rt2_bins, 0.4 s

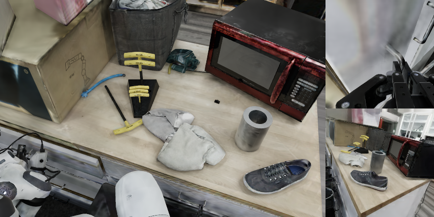R 205 682 -119, 62 55 -56, -67 -1 -74, 9. Camera -151 -93 854, 62 22 -76, 33 -94 -1

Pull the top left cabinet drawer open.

0 94 128 128 133 126 134 255
